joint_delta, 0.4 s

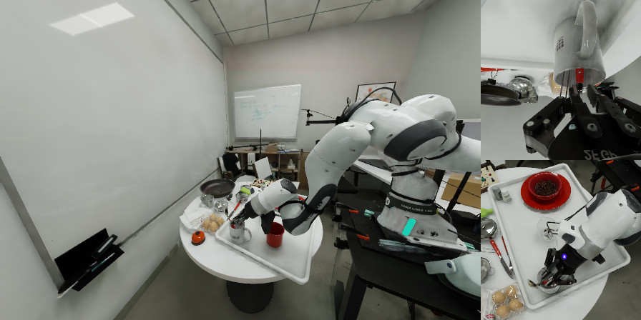R joints 59 59 -34 -112 7 202 39, 671 293 120, 72 6 -69, -8 100 0, 22. Camera 356 768 585, 48 -84 -26, -87 -49 -3

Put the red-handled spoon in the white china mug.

R502498500494502503499512
